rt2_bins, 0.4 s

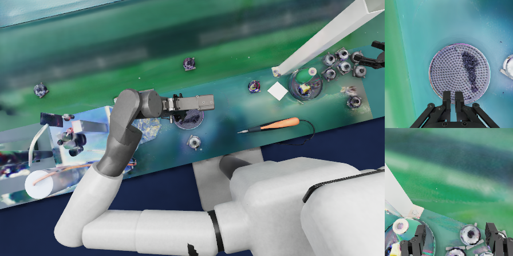R 361 -433 199, 74 32 -59, 38 -93 -3, 72. L 322 197 156, 5 -38 -92, -98 16 -11, 6. Camera 209 202 835, 6 -2 -100, -23 -97 0

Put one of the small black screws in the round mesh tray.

0 128 128 128 128 128 128 0 105 122 124 143 134 73 237
